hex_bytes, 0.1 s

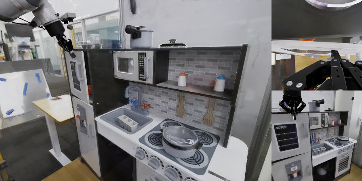R -331 21 724, 32 89 32, 71 0 -71, 0. Camera 360, 0 29 96, 100 1 0

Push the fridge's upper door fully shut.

81C80580A80E8077F6FED
